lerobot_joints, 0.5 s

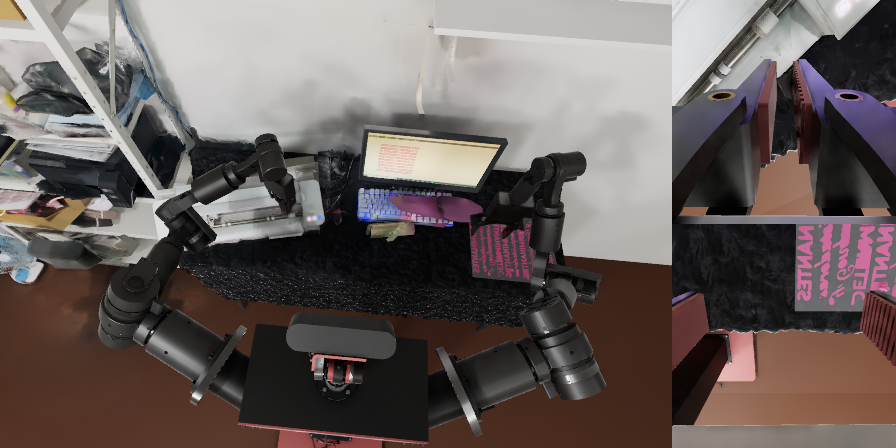R joints -69 61 126 -111 44 142 16, 446 -431 213, 2 1 -100, 0 -100 -1, 86. L joints 24 76 -56 -83 -56 112 -38, 489 209 190, 6 -3 -100, -50 -86 0, 9. Camera -160 6 1352, 46 3 -89, 9 -100 2
{"right_j1.pos": -69.0, "right_j2.pos": 61.3, "right_j3.pos": 125.7, "right_j4.pos": -111.4, "right_j5.pos": 44.4, "right_j6.pos": 142.2, "right_j7.pos": 15.7, "right_grip.pos": 100, "left_j1.pos": 24.4, "left_j2.pos": 75.6, "left_j3.pos": -56.1, "left_j4.pos": -83.2, "left_j5.pos": -55.9, "left_j6.pos": 112.0, "left_j7.pos": -38.0, "left_grip.pos": 11}

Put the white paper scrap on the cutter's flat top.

{"right_j1.pos": -69.0, "right_j2.pos": 61.3, "right_j3.pos": 125.7, "right_j4.pos": -111.4, "right_j5.pos": 44.4, "right_j6.pos": 142.2, "right_j7.pos": 15.7, "right_grip.pos": 100, "left_j1.pos": 20.8, "left_j2.pos": 73.2, "left_j3.pos": -58.1, "left_j4.pos": -81.5, "left_j5.pos": -58.2, "left_j6.pos": 115.1, "left_j7.pos": -36.1, "left_grip.pos": 4}
